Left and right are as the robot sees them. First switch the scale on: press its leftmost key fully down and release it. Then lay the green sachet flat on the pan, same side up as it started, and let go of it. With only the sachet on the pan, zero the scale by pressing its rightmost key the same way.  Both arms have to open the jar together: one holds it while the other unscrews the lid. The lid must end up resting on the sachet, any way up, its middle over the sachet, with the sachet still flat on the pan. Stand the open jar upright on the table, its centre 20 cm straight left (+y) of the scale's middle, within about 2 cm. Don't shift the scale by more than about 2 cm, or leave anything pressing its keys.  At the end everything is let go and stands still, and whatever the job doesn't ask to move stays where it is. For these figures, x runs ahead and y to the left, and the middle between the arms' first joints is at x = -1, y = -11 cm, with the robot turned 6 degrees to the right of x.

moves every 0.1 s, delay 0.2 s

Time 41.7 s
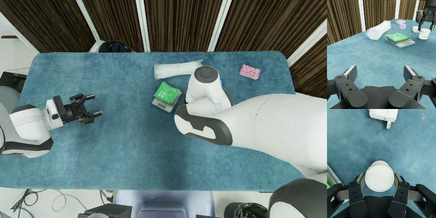C568 R532701322500600500549500413052e561563238 L428694332582534547550500413084e413569255

R423474520500511501490
R413482523499513502490
R409492526499514503490 L504502502
R408498529498514503490 L508504504
R410501533498514502490 L518510510
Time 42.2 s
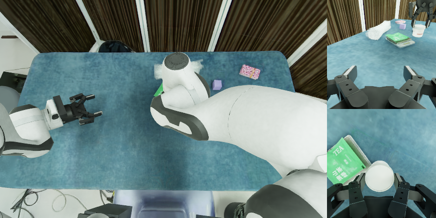C568 R507692330501600501540501408052e552566241 L428694332582534547550500413084e413569255

R412501536498515501490 L527516516
R413501537499515501490 L537523523
R414502537500514501490 L543529526
R424504534500512501490 L540530526
R433506532500511501490 L534529524
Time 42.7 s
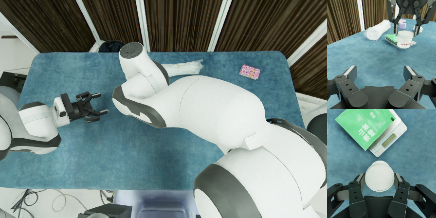C568 R477693338501600500526500404052e540578250 L436696336582535546550499413084e415570257

R452506527500509502490 L521524518
R466504523500507502490 L511518514
R481500517500505502490 L503513509
R490494512500504502490 L500509507
R494490509500503502490 L499507506
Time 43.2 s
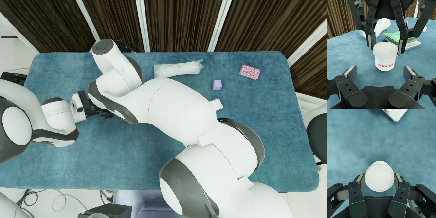C568 R458698345501600500517500402052e527595256 L447702341582535545549498413084e419574262

R495487506 L499507505
R495486503 L500507505
R495487502 L500507504
R495489500 L500505503
R496492499 L500503502
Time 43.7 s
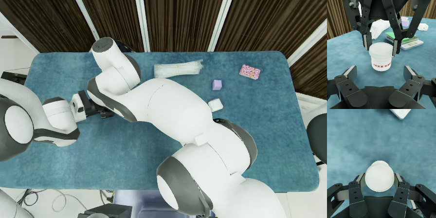C568 R456698348501600500515500401052e526599257 L447704342582535546549499413084e418576263

R498495497
R499498496 L499498500
R499499496 L500497500
R500499496 L500497499
R500499497 L501497499
